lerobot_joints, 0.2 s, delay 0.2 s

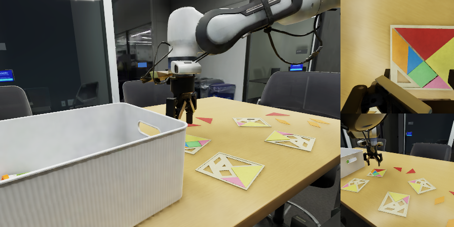R joints -45 55 78 -111 -59 112 -152, 556 217 64, -1 1 -100, 47 -88 -1, 85. Camera 26 535 273, 86 -45 -26, -47 -88 -2
{"j1.pos": -44.8, "j2.pos": 55.3, "j3.pos": 77.8, "j4.pos": -111.5, "j5.pos": -58.7, "j6.pos": 111.6, "j7.pos": -151.7, "grip.pos": 97}

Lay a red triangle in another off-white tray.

{"j1.pos": -44.8, "j2.pos": 54.6, "j3.pos": 77.6, "j4.pos": -111.7, "j5.pos": -58.6, "j6.pos": 111.7, "j7.pos": -151.9, "grip.pos": 96}
